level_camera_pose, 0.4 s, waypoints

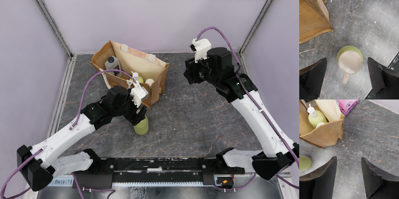R 156 624 491, -41 48 78, 88 -1 47, 43. L -66 769 382, 62 64 45, 58 0 -81, 75. Camera 979, -2 87 50, 100 2 0
R539656373459548578588499547043 L483692345562564545558500419075

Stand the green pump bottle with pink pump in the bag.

R543659370462551577590500544043 L484692345563564544557500418076
